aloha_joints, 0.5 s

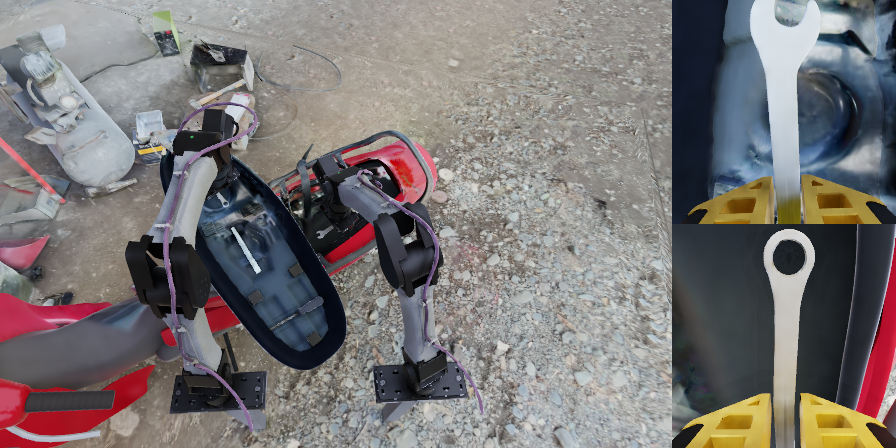R joints 24 118 93 -52 7 80, 413 -65 659, 25 -2 -97, -81 -55 -20, 10. L joints -6 106 108 -71 -21 -44, 422 247 817, 37 33 -87, 67 -74 0, 9. Camera -171 -18 1530, 55 -4 -83, -5 -100 1
[-0.100, 1.849, 1.879, -1.232, -0.371, -0.764, 0.10, 0.418, 2.064, 1.617, -0.899, 0.118, 1.405, 0.10]

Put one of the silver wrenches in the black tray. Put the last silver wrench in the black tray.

[-0.101, 1.849, 1.879, -1.232, -0.371, -0.765, 0.00, 0.413, 2.156, 1.584, -0.717, 0.104, 1.383, 0.00]
